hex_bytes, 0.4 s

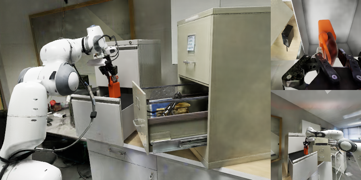R -168 196 1179, 18 93 31, -85 -1 53, 44. Camera 634, -1 23 97, 100 6 0

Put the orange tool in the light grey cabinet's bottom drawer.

7FF81F82E8078167EAF42
